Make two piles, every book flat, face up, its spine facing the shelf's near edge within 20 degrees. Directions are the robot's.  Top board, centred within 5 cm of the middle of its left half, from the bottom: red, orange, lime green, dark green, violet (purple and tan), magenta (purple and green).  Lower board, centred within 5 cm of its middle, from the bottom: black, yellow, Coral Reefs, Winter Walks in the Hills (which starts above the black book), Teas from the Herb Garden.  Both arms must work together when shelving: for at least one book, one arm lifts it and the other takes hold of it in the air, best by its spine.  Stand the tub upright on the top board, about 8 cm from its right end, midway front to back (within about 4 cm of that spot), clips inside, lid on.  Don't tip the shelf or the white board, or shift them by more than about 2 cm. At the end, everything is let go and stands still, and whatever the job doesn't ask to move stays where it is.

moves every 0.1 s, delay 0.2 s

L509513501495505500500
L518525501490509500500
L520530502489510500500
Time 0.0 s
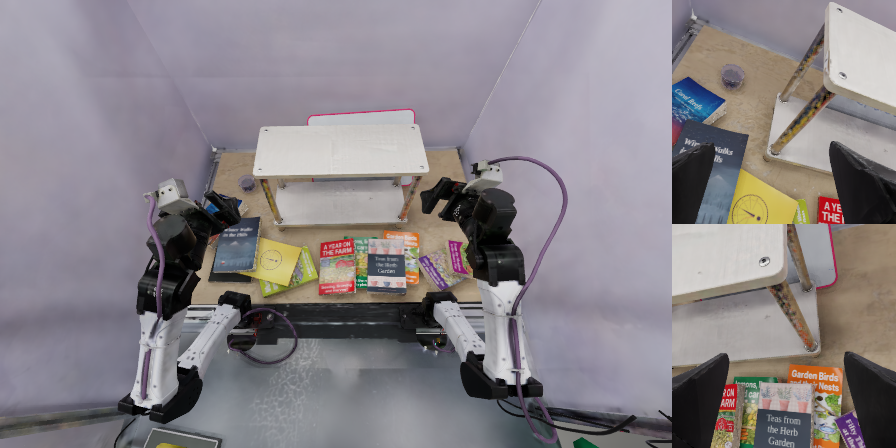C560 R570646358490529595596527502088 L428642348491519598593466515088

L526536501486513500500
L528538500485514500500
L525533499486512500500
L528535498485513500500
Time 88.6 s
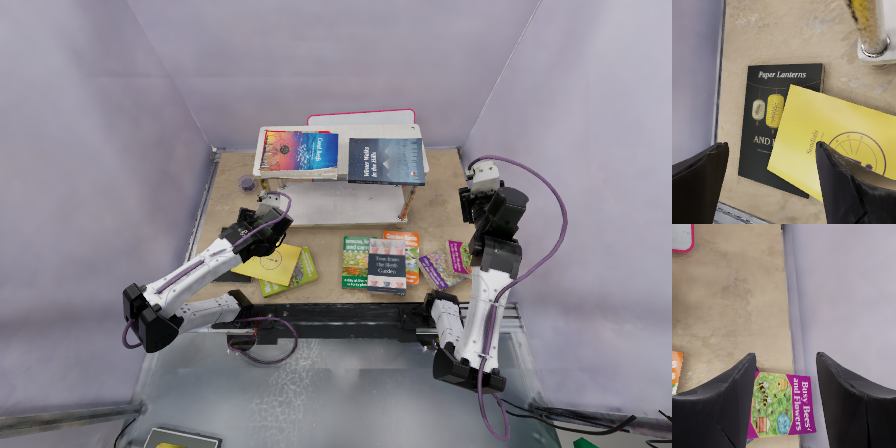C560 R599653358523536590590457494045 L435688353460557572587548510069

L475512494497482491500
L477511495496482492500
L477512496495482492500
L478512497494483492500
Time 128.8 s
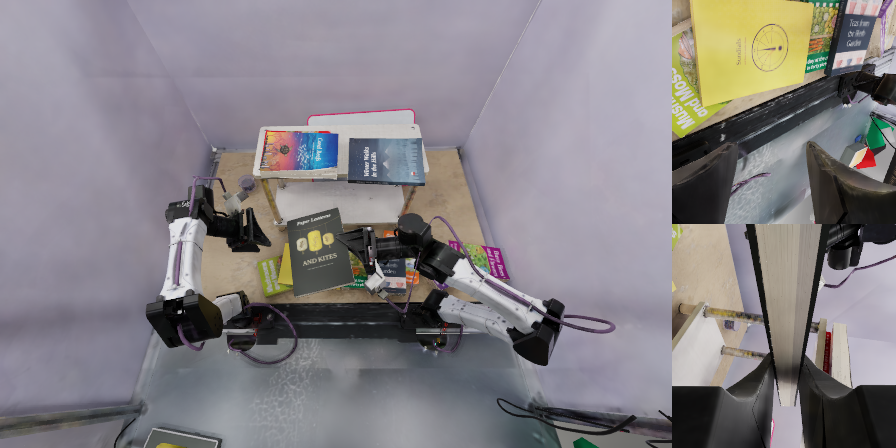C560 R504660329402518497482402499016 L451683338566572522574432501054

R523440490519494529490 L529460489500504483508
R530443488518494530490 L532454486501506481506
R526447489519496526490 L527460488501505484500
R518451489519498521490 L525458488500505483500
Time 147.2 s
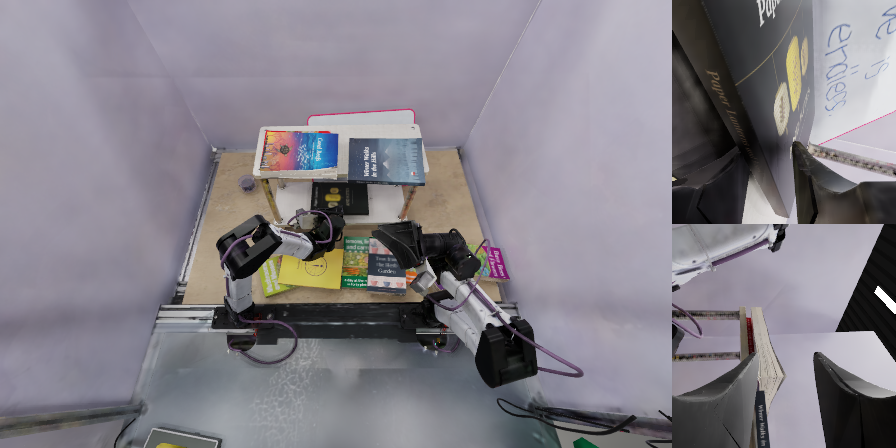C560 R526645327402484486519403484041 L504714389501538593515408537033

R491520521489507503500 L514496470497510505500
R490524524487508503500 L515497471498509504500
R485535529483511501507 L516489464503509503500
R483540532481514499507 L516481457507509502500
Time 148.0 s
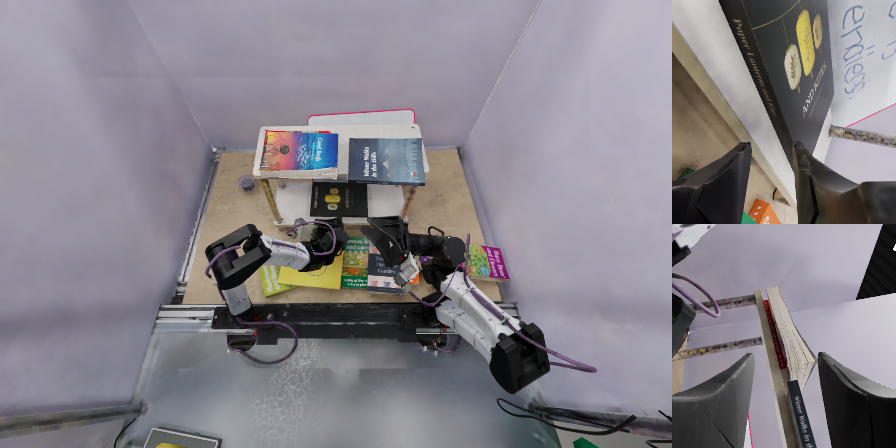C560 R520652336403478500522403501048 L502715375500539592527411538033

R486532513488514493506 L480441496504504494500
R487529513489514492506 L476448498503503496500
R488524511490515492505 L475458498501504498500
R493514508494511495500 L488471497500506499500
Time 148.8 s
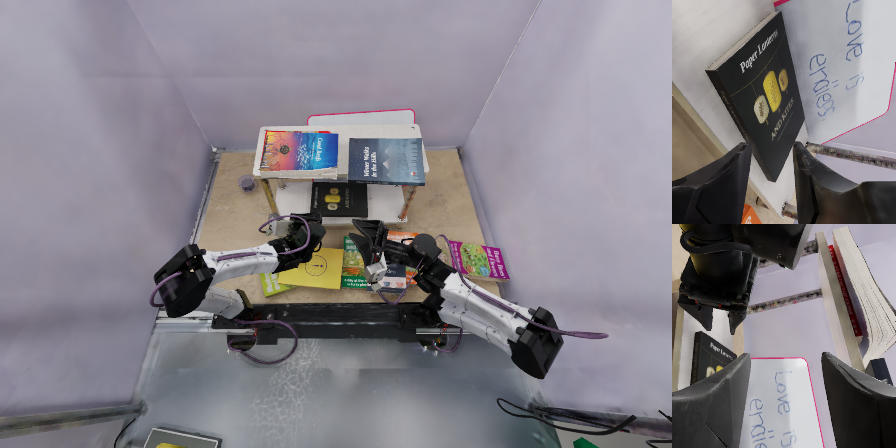C560 R511668342404495528511403522053 L483697372494538592524411539033

R490508501493514494506 L479460493501508497500
R492506502493513495500 L483466493500509498500
R492505501492515495500 L484468493500509499500
R491506500490516496500 L483467493500509500500
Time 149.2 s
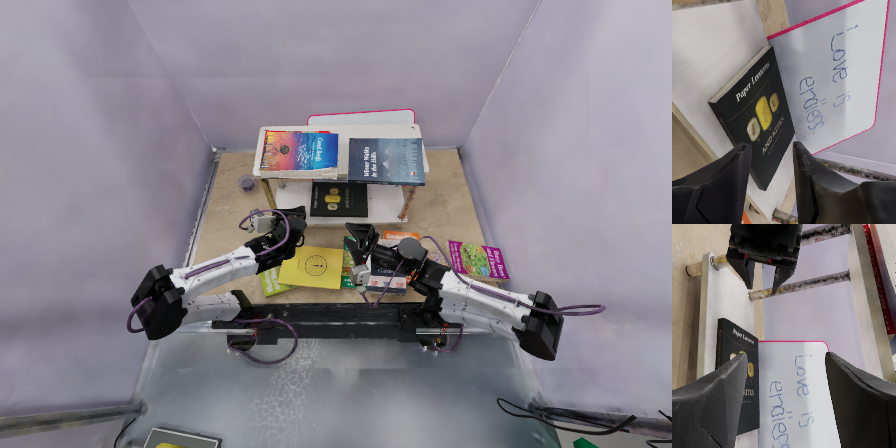C560 R507674341408507538504405529059 L471688371491539592522411540033

R492504498491513498500 L491468494501509499500
R492506497490515497505 L491462494503509498500
R492507495489517497505 L492455495504510497500
R487510491488519496507 L487450496505509496500
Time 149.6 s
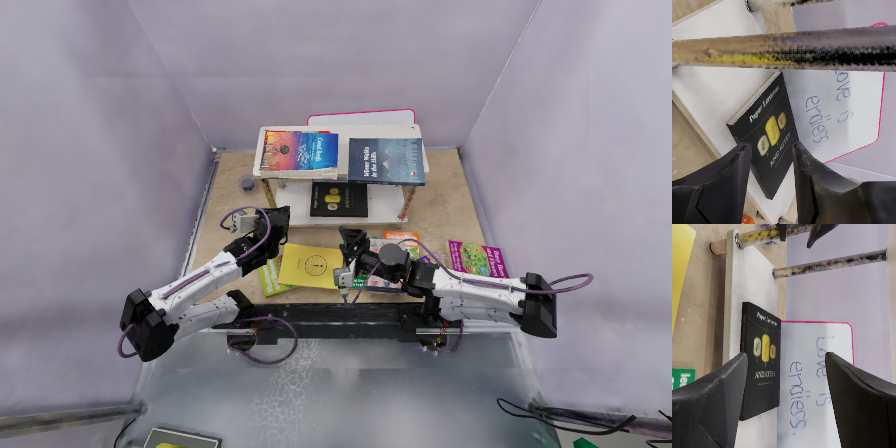C560 R504680341417523550497408538060 L459686369487543589523414545033

R485514487487520496500 L485445496507508495500
R489519488487523495505 L486447495507509496500
R490521487487524495500 L487449495507509497500
R491524485488525496505 L487449496507509498500
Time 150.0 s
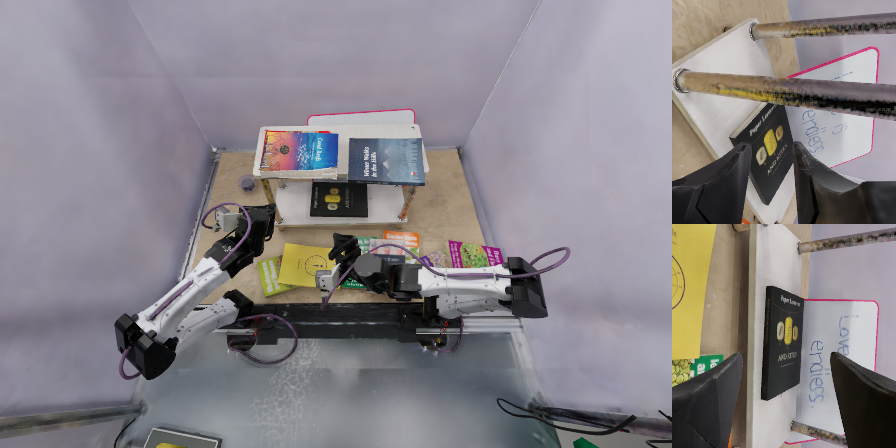C560 R499685337428536559494411546067 L449679367484544588521414547033

R491526483488525496500 L487447496507509498500
R492530481489526496500 L486444497508509499500
R492532480489526496500 L485442498509509499500
R497523486492520499500 L497451499509511500500
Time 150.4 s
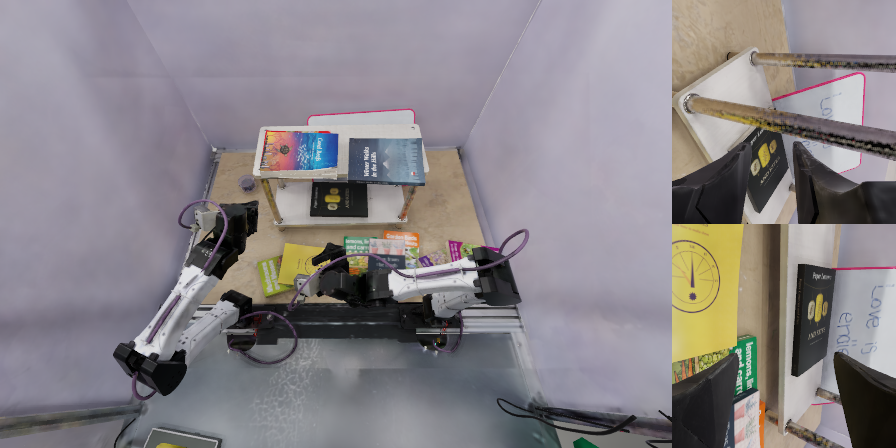C560 R495693332447549569495417555072 L438672365479545587517414549033

R500523486493519499500 L498449499510512500500
R502523485493519498500 L496447500511512501500
R496521484494517499500 L493443501512510501500
R496526482494517498500 L488439502513508503500
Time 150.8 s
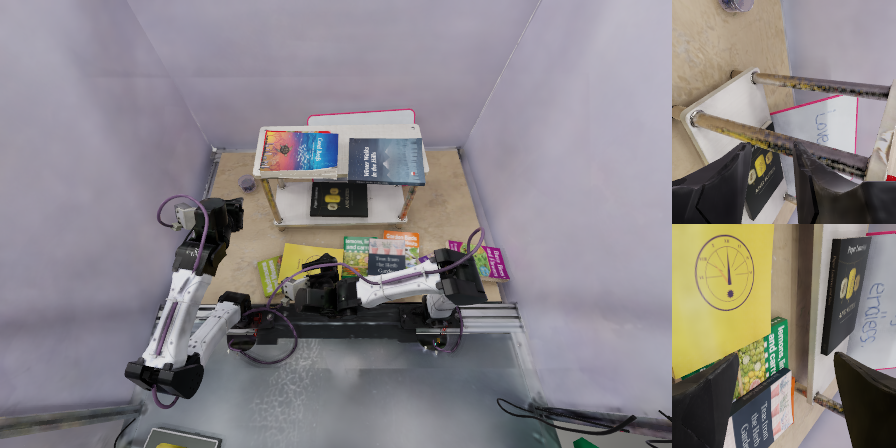C560 R492702327467557575501420561072 L428666364476548584513416552033

R502525483495516497500 L493442503512511504500
R502521485495516498500 L493445504512511504500
R502517486496514498500 L494447504512511505500
R504511490497510500500 L506453505513513505500
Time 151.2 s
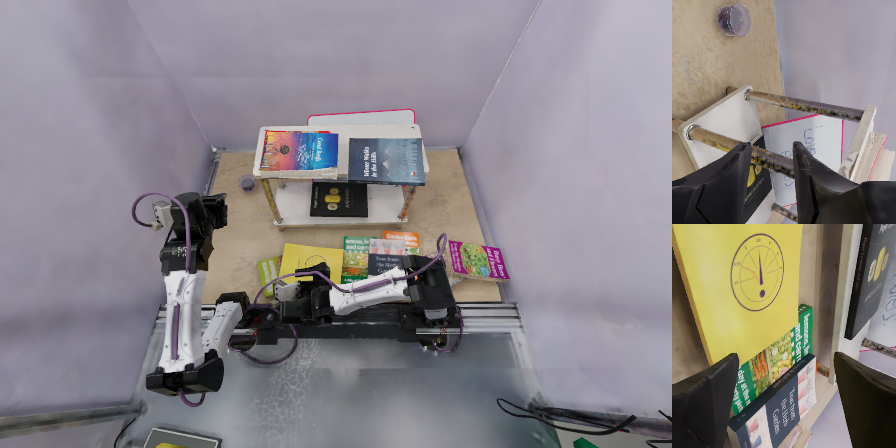C560 R489709323480561577505422563072 L419659362471548583509415552033

R504511490497509499500 L515457506513515506500
R503511489497509499500 L519461507513515506500
R499512488496509499500 L518461507513514507500
R500513488496508499500 L516460508514513507500
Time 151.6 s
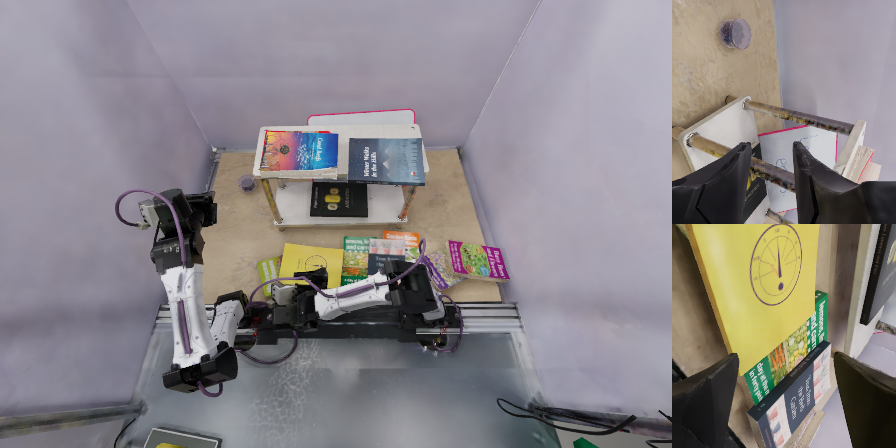C560 R489712321489562577509423563072 L414656362470549582507415553033

R503512489496507499500 L515459508515512507500
R504511489496507499500 L512462508514510506500
R502511488495507499500 L509469508512508505500
R502512488495506498500 L507476507510506504500
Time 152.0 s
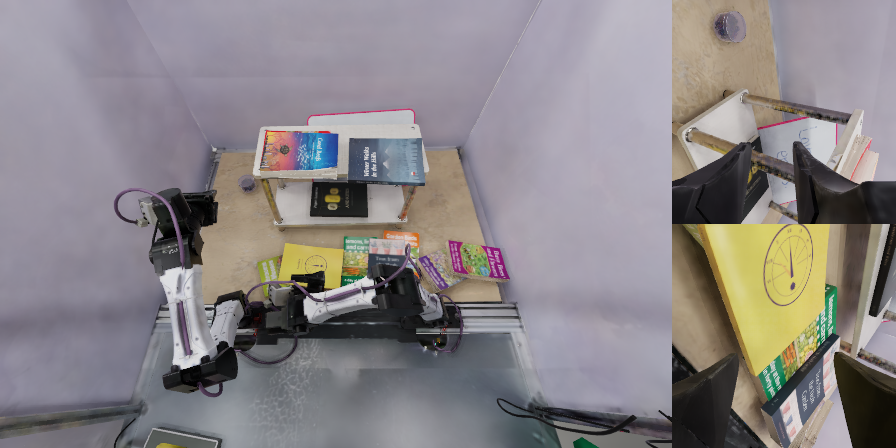C560 R488715319495562578513423562072 L416654362473547584511415551033

R503511489495505499500 L504483505508503502500
R504509490495504499500 L502489504505501501500
R505507491495503500500 L501494502503500500500
R503506491495502500500 L500498502
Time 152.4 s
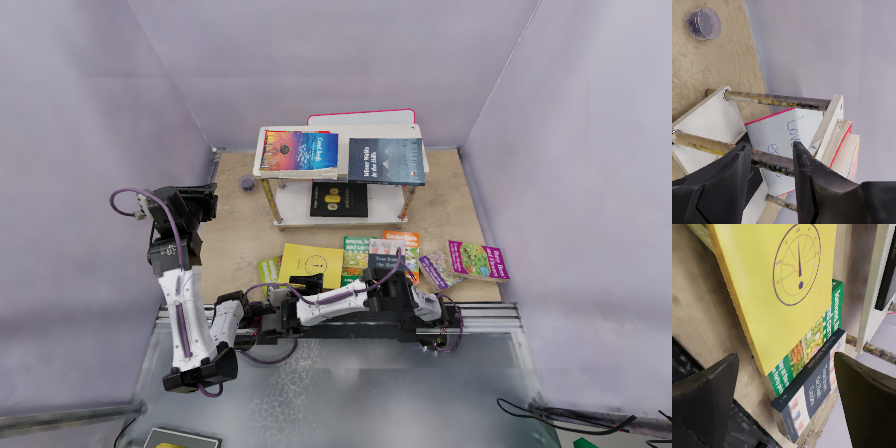C560 R487717318500562578515422561072 L418647363477538590517411542033

R503506491495502500500
R503506492495501500500 L498502500
R502506493495501500500 L498502500
R501504495496501500500 L499502500
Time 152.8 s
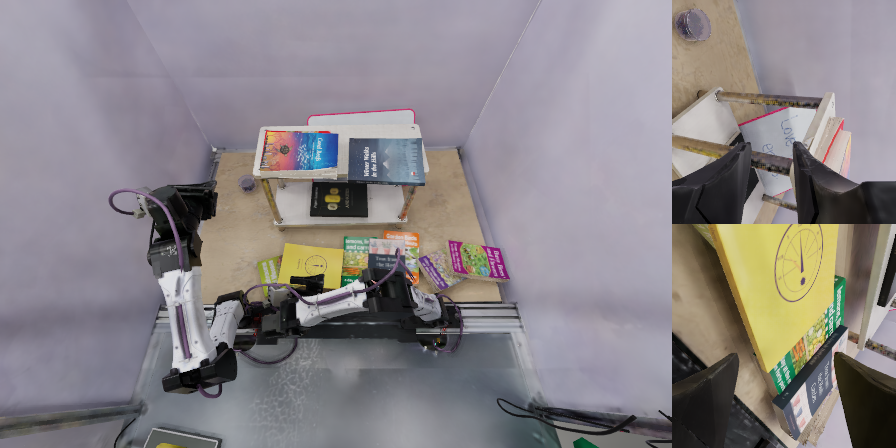C560 R488717317501563578515423562072 L419646363477536590518410541033

R501503497 L499502500
L499502500
L499502500
L499502500
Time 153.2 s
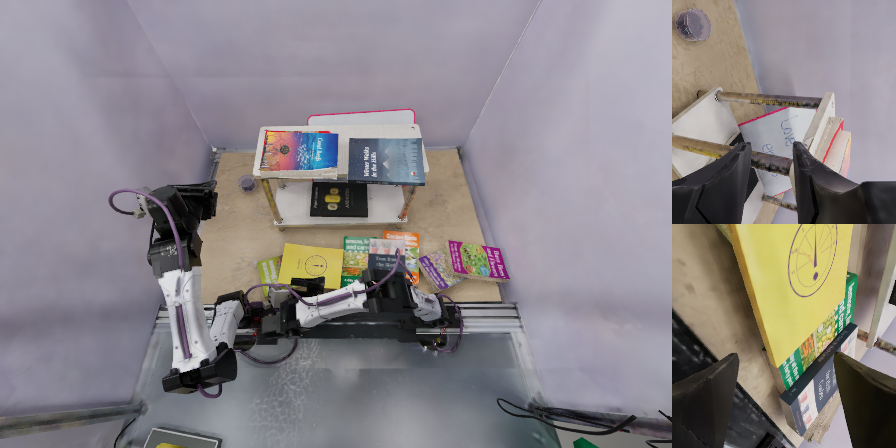C560 R488718316501566575516426565072 L419646363477536590518410541033

L500502500
L499502500
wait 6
R500508505
R501516509
R502524512
R504530514501500499500
R502524513
